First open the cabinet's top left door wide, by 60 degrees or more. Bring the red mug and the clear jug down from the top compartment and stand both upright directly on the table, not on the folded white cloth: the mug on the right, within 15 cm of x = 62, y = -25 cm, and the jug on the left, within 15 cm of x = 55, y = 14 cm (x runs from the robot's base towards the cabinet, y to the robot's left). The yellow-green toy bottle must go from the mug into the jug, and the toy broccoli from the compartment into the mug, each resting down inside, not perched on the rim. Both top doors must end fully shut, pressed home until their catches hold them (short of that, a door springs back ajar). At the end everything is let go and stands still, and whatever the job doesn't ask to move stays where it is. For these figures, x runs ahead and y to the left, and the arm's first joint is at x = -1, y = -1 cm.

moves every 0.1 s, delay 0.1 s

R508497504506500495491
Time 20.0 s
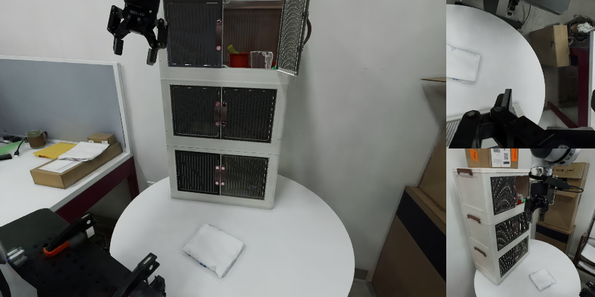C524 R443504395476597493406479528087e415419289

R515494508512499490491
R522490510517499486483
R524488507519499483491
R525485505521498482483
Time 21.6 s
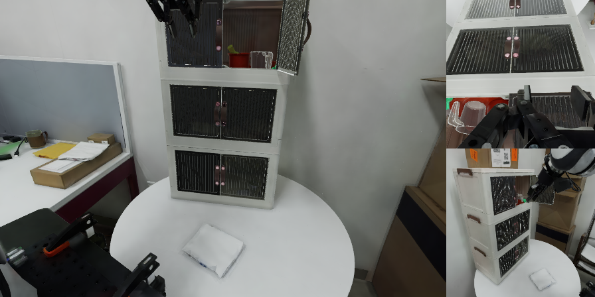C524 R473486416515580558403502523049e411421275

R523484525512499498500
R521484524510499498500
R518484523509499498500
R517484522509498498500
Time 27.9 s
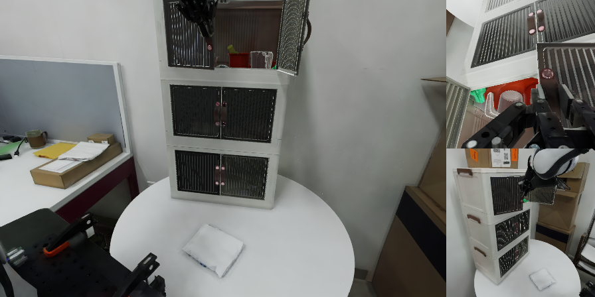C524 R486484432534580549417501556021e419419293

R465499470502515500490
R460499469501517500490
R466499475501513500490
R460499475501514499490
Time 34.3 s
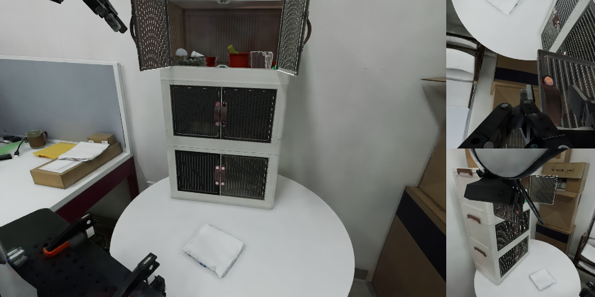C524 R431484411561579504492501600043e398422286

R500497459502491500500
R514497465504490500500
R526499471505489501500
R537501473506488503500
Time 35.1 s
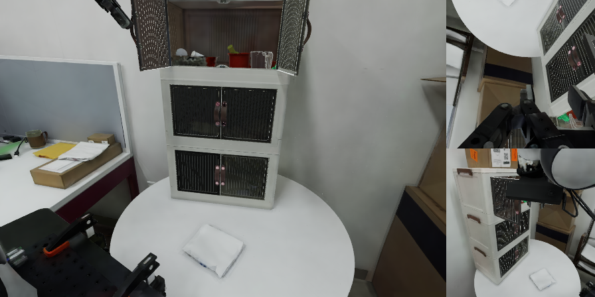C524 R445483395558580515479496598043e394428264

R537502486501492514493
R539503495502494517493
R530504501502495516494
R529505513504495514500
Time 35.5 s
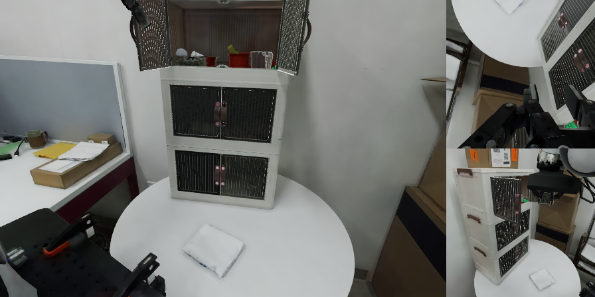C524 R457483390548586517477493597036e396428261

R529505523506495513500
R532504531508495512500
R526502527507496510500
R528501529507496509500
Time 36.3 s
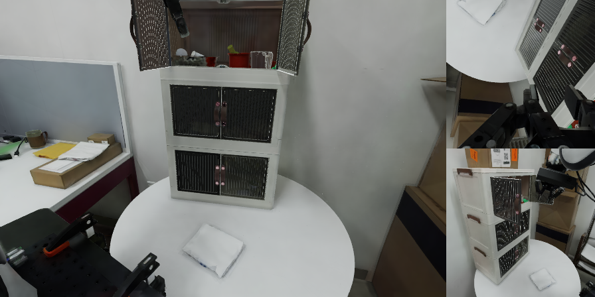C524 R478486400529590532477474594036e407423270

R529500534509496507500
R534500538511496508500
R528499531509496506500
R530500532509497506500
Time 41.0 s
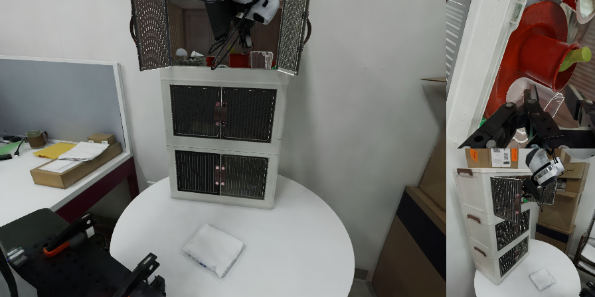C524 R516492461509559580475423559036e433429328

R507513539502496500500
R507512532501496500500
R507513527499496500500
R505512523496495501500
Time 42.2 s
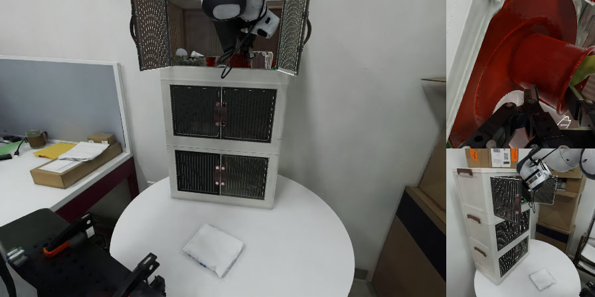C524 R518501476504563578471426561036e438439342

R500501499496499501489
R500502498496499501490
R500502499497499501500
hold
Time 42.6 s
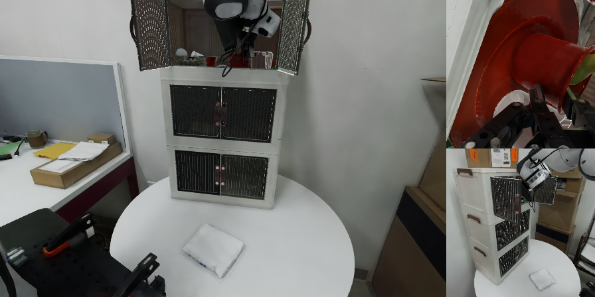C524 R519501476503565576471428562025e438440342

R498501500
R498501501
hold
hold
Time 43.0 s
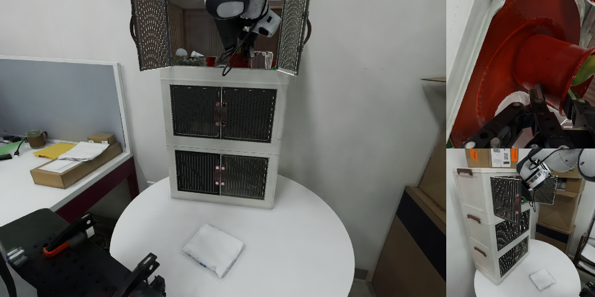C524 R518501476502565576471428563025e438440343

hold
R499500496500500500492
R498501494500500500492
R496501492500500500493
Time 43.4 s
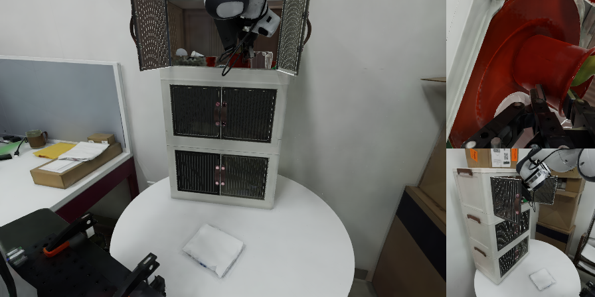C524 R519501476503565576471428563016e438440343

R494502489
R494502489
R494502489500500500484
R494502489500500500484
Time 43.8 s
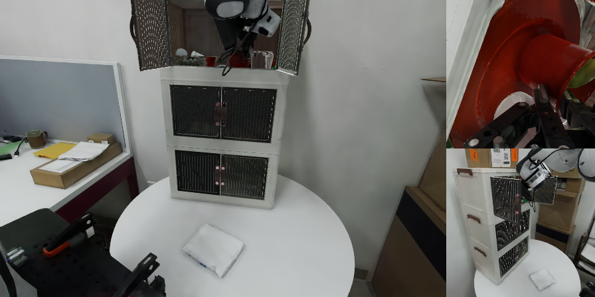C524 R518501476503565576471428563014e438440343

R494502489500500500485
R494500490501500500493
R494498491501500500493
R495498492501500500493
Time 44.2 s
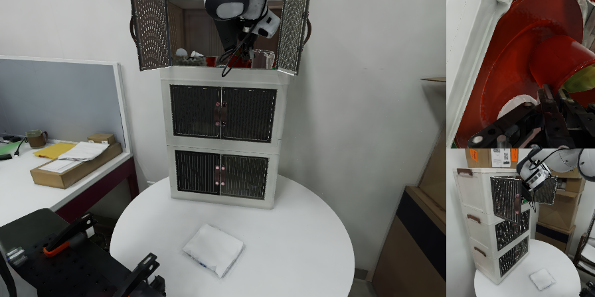C524 R518502475502566575471428564007e438440342

R496498494
R497498496
R499497499
R499497502
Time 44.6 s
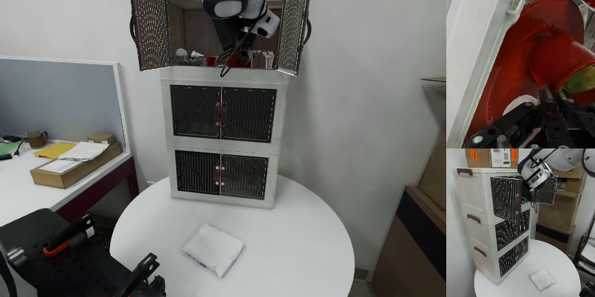C524 R517502473502566575471429564007e437438341

R500497503
R501498504
R501499503
R502499502
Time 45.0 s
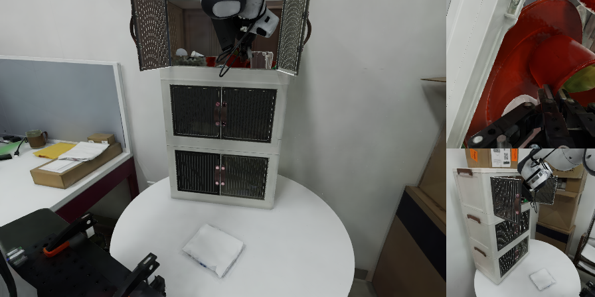C524 R516502473502565576471428563007e437438340

R502499502
R502499502
R502499502
R502499502
R502499502
R502499502
R502499502
R501500502
hold
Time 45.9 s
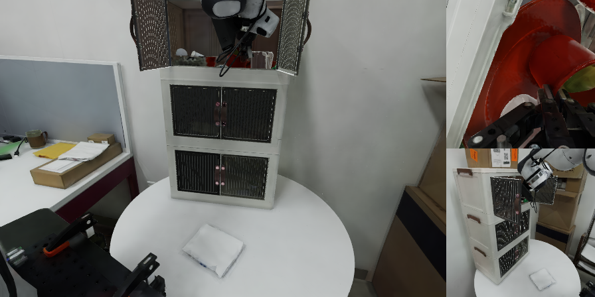C524 R517501473502565576471428563007e437438340

R501501501
R501502501
R501502501
R501502501
R501502501
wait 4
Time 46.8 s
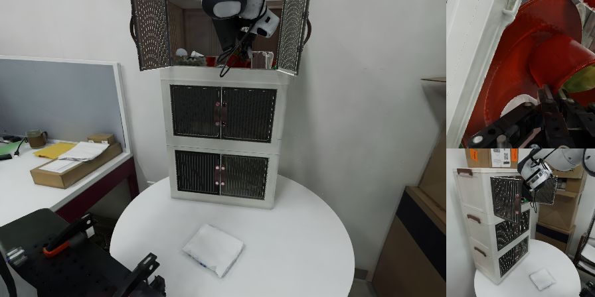C524 R517502473503565576471428563007e437438340

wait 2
R494494500503498499493
R489488501506497498493
R490478494512497495493
R493469486517499491493
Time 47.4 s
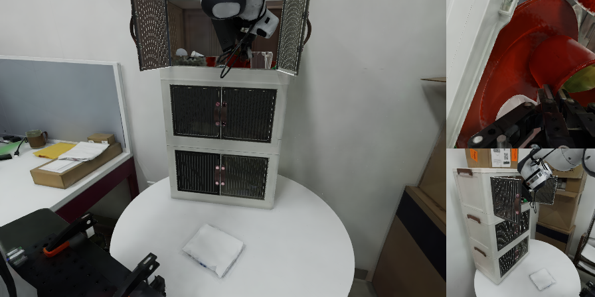C524 R516501475502562578469426560007e437438340

R494465467517500490493
R492466449514500490493
R487474438506498494493
R482481434500497498493
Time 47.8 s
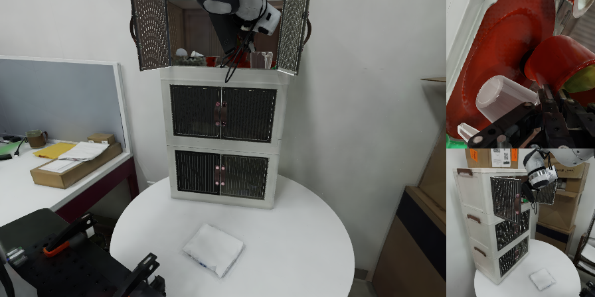C524 R518491470507547588461420546007e437434334

R478487435496497501493
R474492436494495503493
R473496436493495504493
R474497437493495505493
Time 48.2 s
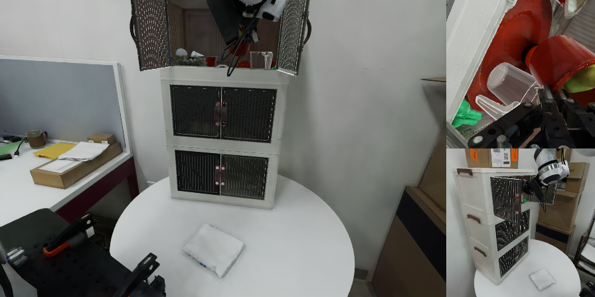C524 R517485456507548588459421546007e434427321

R476499436492495505493
R476500435492495506493
R477501436492496506493
R480511438491497505493
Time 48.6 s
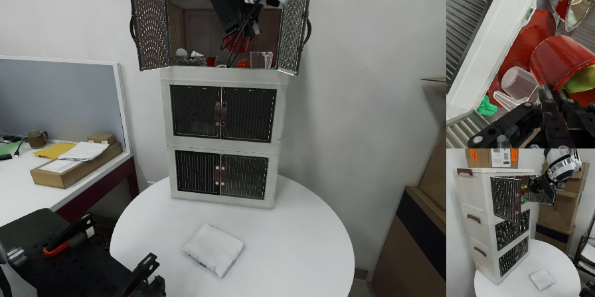C524 R515483441503553585459423549007e431422310

R483520440489498505493
R486528443488498504493
R490538452488499504493
R494545461488500503493
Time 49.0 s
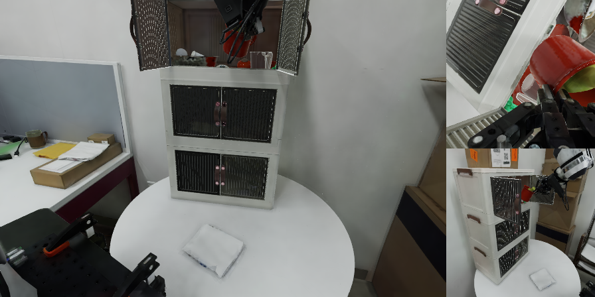C524 R515487425501561579459428556007e429421301

R497550468488501502493
R496541476490501502493
R500542479490502501493
R504545481489503500493
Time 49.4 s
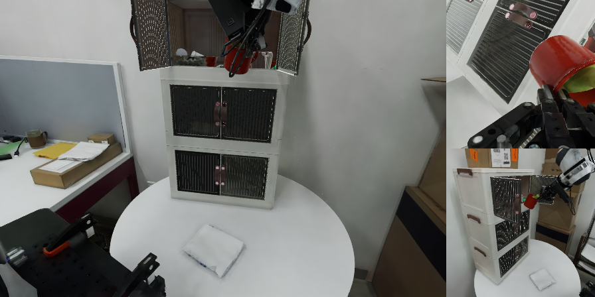C524 R516497420500567574460432562007e429421301

R507550480488504499493
R506543482490504499493
R507544482490504499493
R508545481489504499493
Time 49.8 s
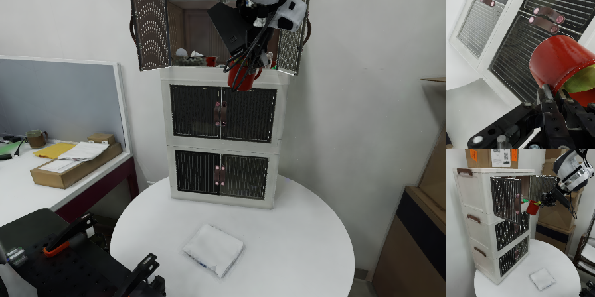C524 R519509416503573568461438568007e431421305

R509549479488503499493
R507541482490503499493
R507543482490503499493
R508544481490503498493
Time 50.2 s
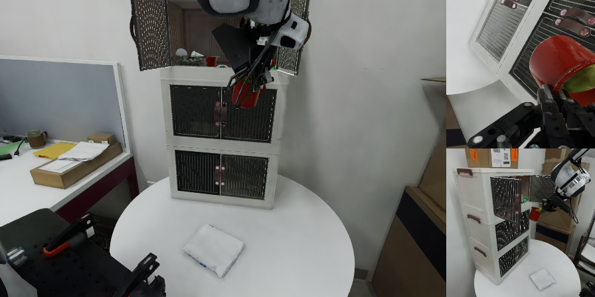C524 R522520413505578562463444574007e434423310

R510548480489503498493
R507540481490503498493
R508541481490502498493
R509542481490502497493
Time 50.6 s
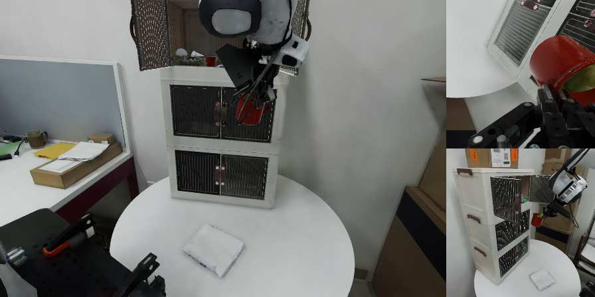C524 R526534409508583555465451580007e437425316

R512545480490502497493
R510538482491502497493
R511539483491501497493
R513539483492501497493
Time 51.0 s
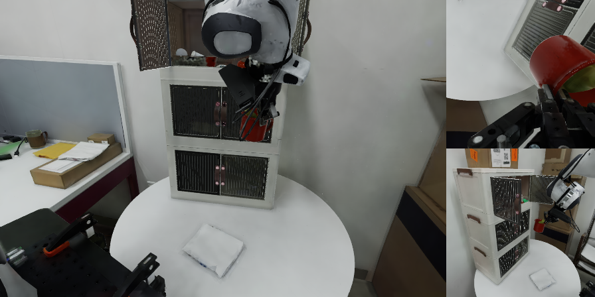C524 R528545405510587548466458584007e440428322

R515542483492501497493
R513535485493501497493
R514537486494501497493
R514538487495501497493
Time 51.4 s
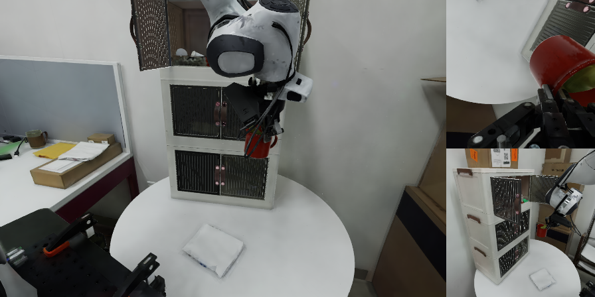C524 R532557400512590541467464587007e444432327

R516542486495502497493
R513535488496501498493
R514536487496501498493
R515537487496501498493
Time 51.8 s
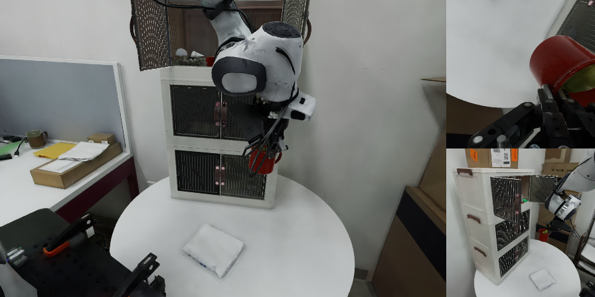C524 R536567397513592538468468589007e448437332

R517540485497501497493
R514533488497501497493
R514535487498501497493
R515536486498500497493
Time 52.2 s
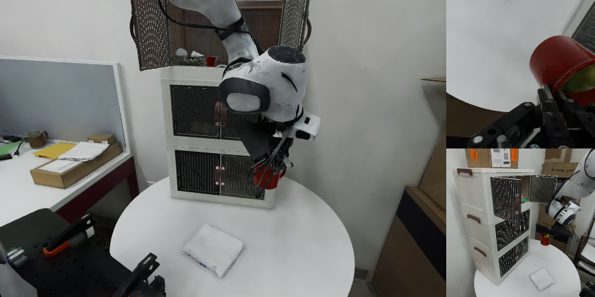C524 R540577393514592535469470590007e453443336

R517539484498500497493
R515533486
R516534485
R517535485
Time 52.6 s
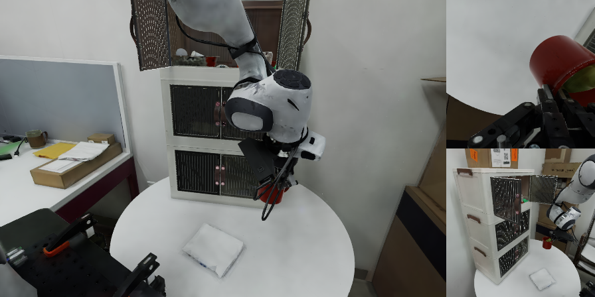C524 R544590389515593535469471591007e461450339

R518539484500500498493
R516532486
R517534485
R517535485
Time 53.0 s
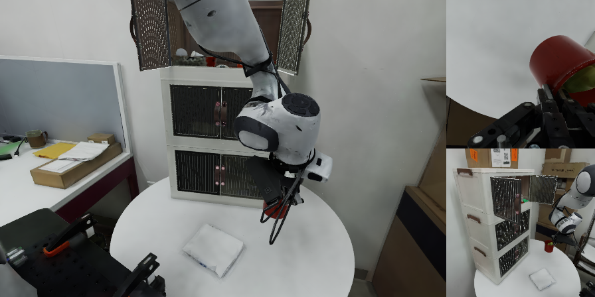C524 R548600384515592535470470590007e467458339

R517538485500500497493
R514532487499500497493
R514535487499500497493
R514538488499500497493
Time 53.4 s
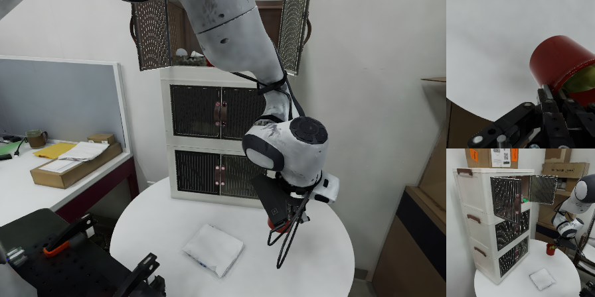C524 R552611380515592536470469590007e474466338

R514542488499500497493
R512535489498500497493
R509534492498500497493
R507530496498499497493
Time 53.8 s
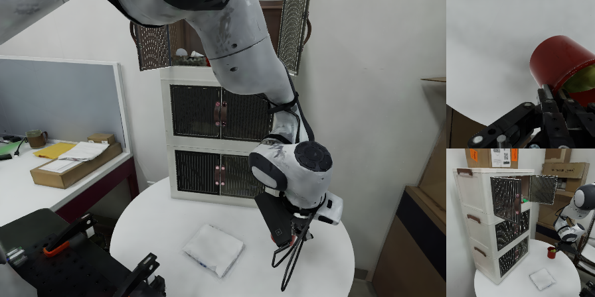C524 R555622377515592537470469590007e478475338

R504527498498499497493
R503524498498499497493
R503521497497500498493
R503516497497500498493
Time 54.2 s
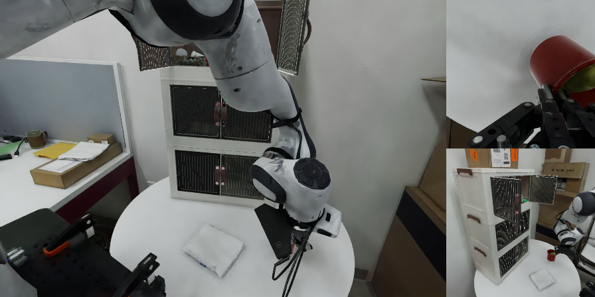C524 R555630378515591538470468590007e481481338

R503512497497500498493
R503510497498500498493
R502509496498500498493
R502509496498500498493
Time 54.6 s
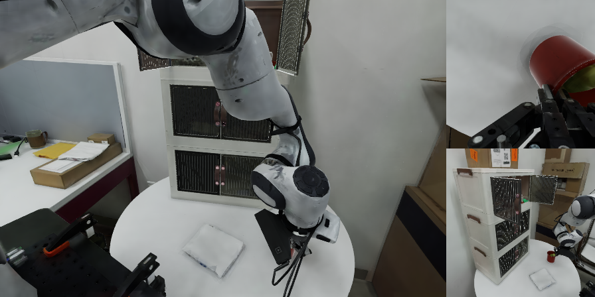C524 R556633378515591537470468590007e482485339

R501510496497500498493
R501508496497500497493
R500505496497500497493
R500502496498499498493
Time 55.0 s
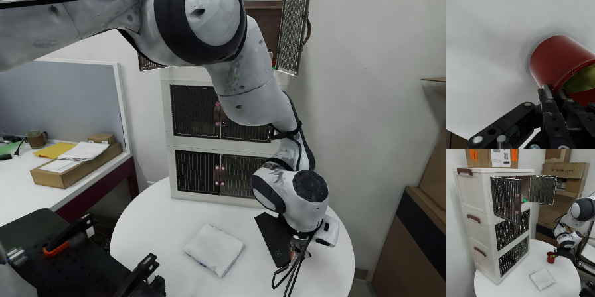C524 R556636378516591537470468590007e482487338

R500500496498499498493
R500500495498499498493
R500500496498499498493
R499500496
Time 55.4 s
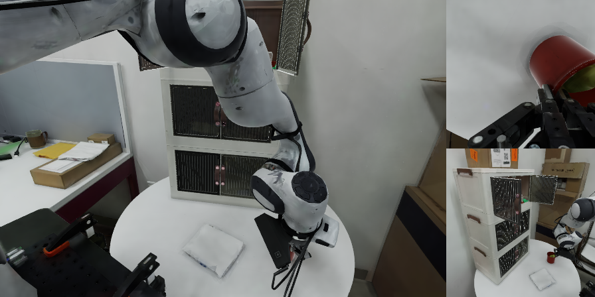C524 R556636378517591537469469590007e482488338

R499500497
R498500498
R498500498
R498500498
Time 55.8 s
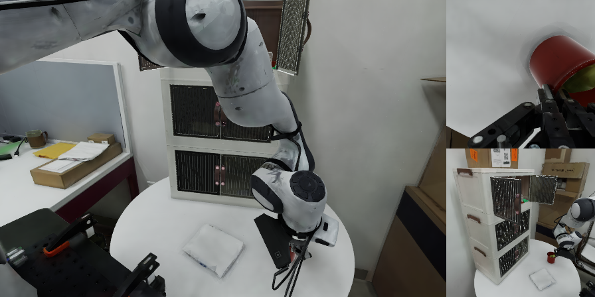C524 R556636378518591536469470590007e482488338

R498500498
R498500498
R498500498
R498500498
R498500498
R498500498
R498500498
R498500498
R498500498
R498500498
R498500498
R498500498
R498500499
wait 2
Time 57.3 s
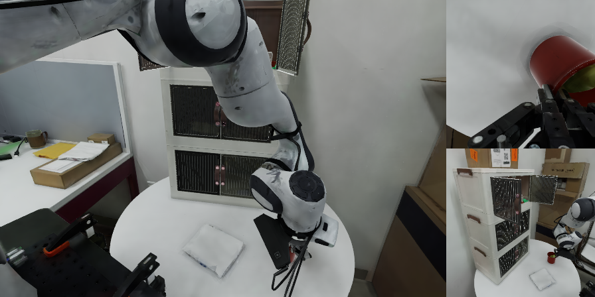C524 R556636377518592536469471590007e482488338

hold
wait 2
R500500501500500500519
R500500501500500500519
R500500501500500500519
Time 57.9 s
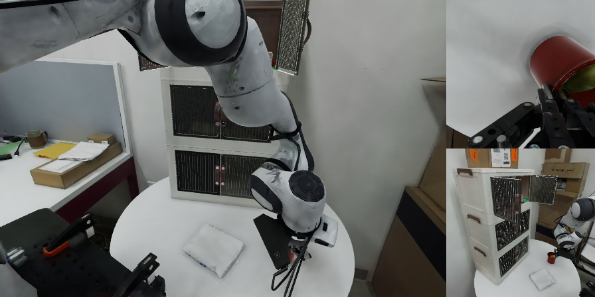C524 R555636376517592536469471590015e482488338

R503498502500500500511
R504497504
R504497504
R504497504
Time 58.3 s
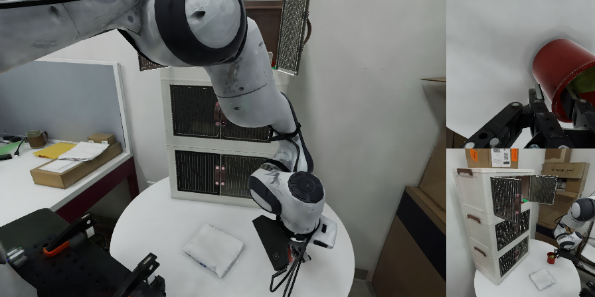C524 R555636376517592535469471591026e482487338

R504498503
R503499503
R502500502
hold
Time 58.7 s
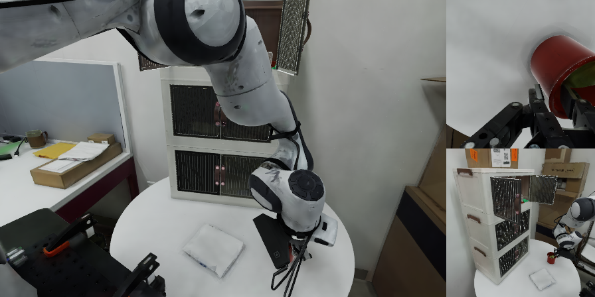C524 R556635377518592536469471590026e482487339

hold
R498487495
R496473491
R493453488
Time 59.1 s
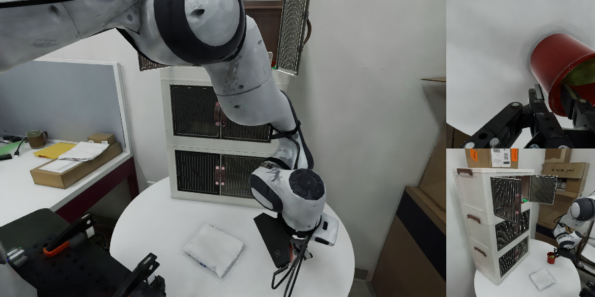C524 R557634377518592535469471591026e481484338

R488437485
R481424489502501502500
R475417493503502504500
R465417504507506506508
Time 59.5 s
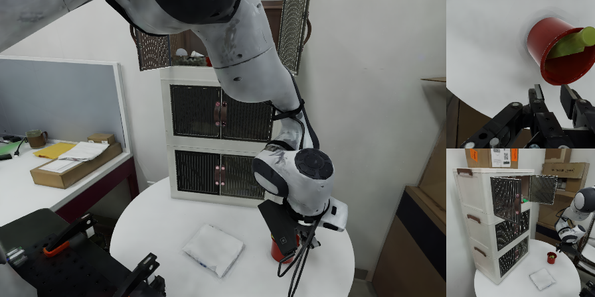C524 R558616375520591536470471591026e478471336

R458419512510509508508
R453423518512511509514
R452426521513512509507
R453426523513513508512
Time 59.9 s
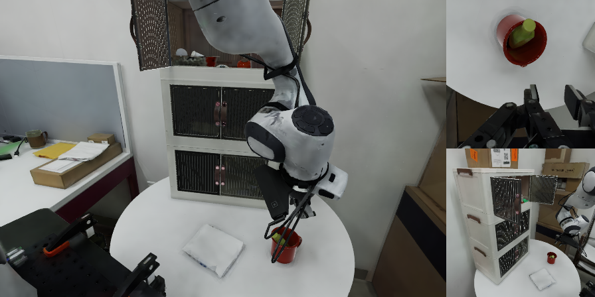C524 R552596380519589542480462590039e470455333

R454426525514513508506
R456426526513512507509
R458426526513511506500
R460426526512510505506
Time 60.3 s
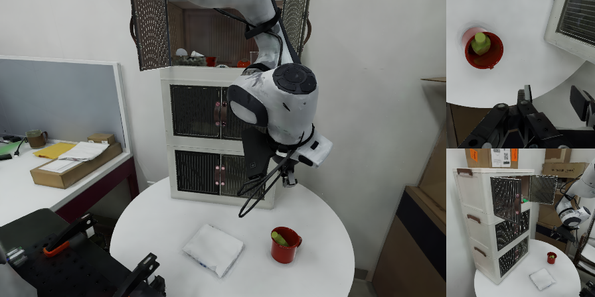C524 R542573390520584551496449586051e458440327

R462427526511509504500
R464427526510508503500
R466428526509507502500
R469429525507506500500
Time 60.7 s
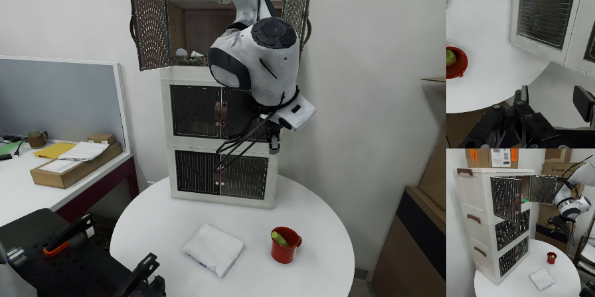C524 R534551401521578559505439579054e446430320

R470431524505505500500
R472432524504504499500
R473432525504504498500
R474433525504504498500
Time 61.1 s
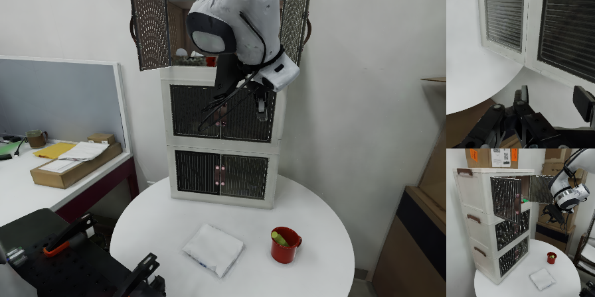C524 R528530412524574563509434574054e436425314

R475433525504504498500
R476435526504504498500
R477435527505504498500
R480441535506504497500
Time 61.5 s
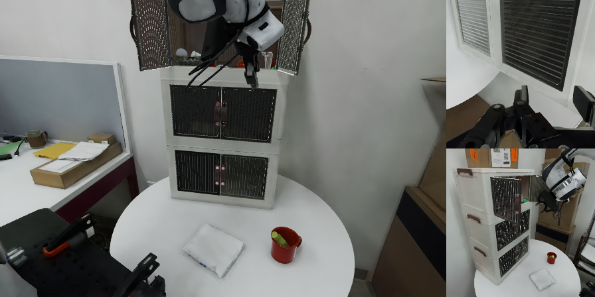C524 R521509422527570566510430571054e429422309

R484446543507504496500
R492461549507504495500
R499476551506504495500
R505488550505503495500
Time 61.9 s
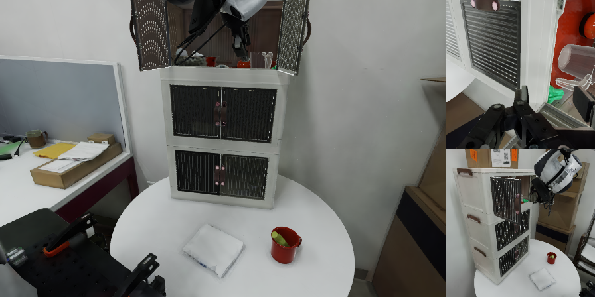C524 R515493434532564570510425565054e427421308

R509497541504503496500
R511500539504503496500
R511500535504503496500
R510499533503502497500
